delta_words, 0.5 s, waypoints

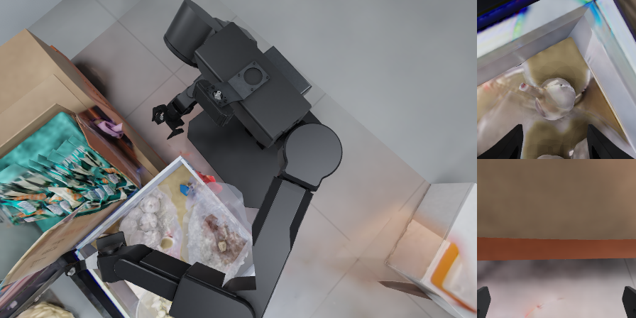R -337 992 286, -69 56 -46, -63 -16 76, 99. L -376 735 -156, -47 88 4, -21 -15 97, 50. Base. Camera 801, 0 99 15, 100 0 0

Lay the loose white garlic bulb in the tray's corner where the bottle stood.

R right 1 tipaway 0 L right 38 up 102 near 4 tipleft 1 open 1 B500500500
